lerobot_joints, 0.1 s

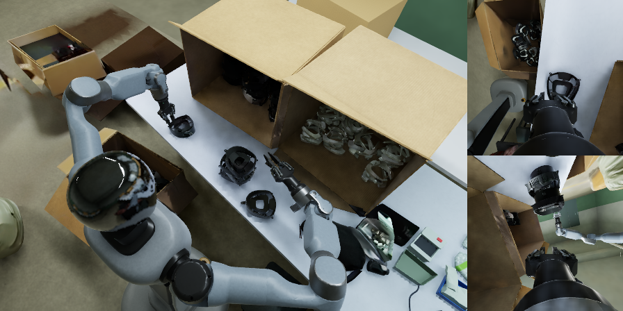R joints -151 -36 87 80 -69 -26 62, 541 -87 280, 23 96 13, -95 19 26, 23. L joints -54 -34 115 -64 141 7 -70, 492 461 85, -6 -21 -97, 100 1 -6, 22. Camera -16 -362 1276, 40 33 -85, 63 -78 0
{"right_j1.pos": -150.7, "right_j2.pos": -35.7, "right_j3.pos": 87.1, "right_j4.pos": 80.3, "right_j5.pos": -68.5, "right_j6.pos": -25.9, "right_j7.pos": 61.8, "right_grip.pos": 22, "left_j1.pos": -53.6, "left_j2.pos": -34.2, "left_j3.pos": 114.7, "left_j4.pos": -63.7, "left_j5.pos": 140.8, "left_j6.pos": 7.2, "left_j7.pos": -69.7, "left_grip.pos": 21}

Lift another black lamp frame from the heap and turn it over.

{"right_j1.pos": -150.7, "right_j2.pos": -35.7, "right_j3.pos": 87.2, "right_j4.pos": 80.3, "right_j5.pos": -68.6, "right_j6.pos": -25.9, "right_j7.pos": 61.8, "right_grip.pos": 23, "left_j1.pos": -52.9, "left_j2.pos": -34.3, "left_j3.pos": 114.7, "left_j4.pos": -63.0, "left_j5.pos": 140.7, "left_j6.pos": 7.9, "left_j7.pos": -69.1, "left_grip.pos": 21}
